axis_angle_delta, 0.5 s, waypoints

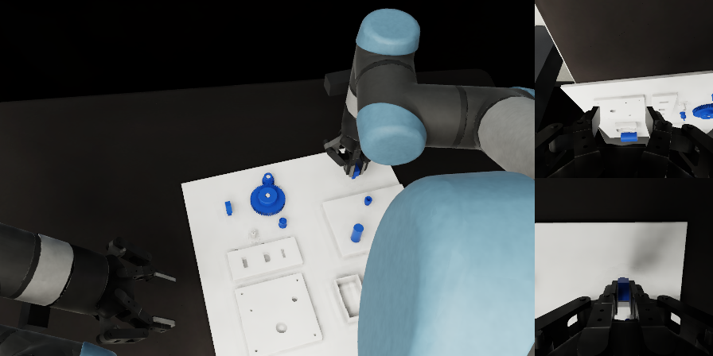R 655 -173 58, 0 0 -100, 24 -97 0, 12. L 402 130 98, 5 -67 -74, 100 7 0, 51. Camera 153 -10 755, 57 -1 -82, -2 -100 0

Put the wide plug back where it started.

right position: 2.8 -5.6 -1.4; rotation: -0.28 0.93 0.22 0.5; gripper: 0.0
left position: 0.0 0.1 0.0; rotation: 0.01 -0.41 -0.91 0.6; gripper: 5.2
